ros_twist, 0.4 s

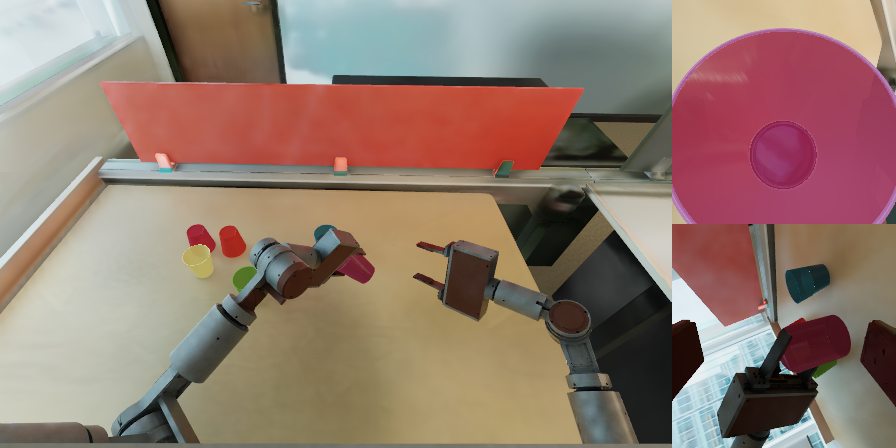R 518 -204 191, 64 71 -30, -42 0 -91, 78. L 556 -36 138, 45 -56 -70, 29 -65 71, 75. Base. Camera 61 2 812, 68 0 -73, 0 -100 0

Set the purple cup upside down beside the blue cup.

right_twist: {linear: {x: -0.013, y: 0.211, z: 0.007}, angular: {x: 0.01, y: 0.02, z: 0.00}}
right_gripper: {position: 0.078}
left_twist: {linear: {x: 0.004, y: 0.029, z: 0.046}, angular: {x: -0.85, y: 0.69, z: 0.68}}
left_gripper: {position: 0.034}
cmd_vel: {linear: {x: 0.000, y: 0.000}, angular: {z: -0.002}}
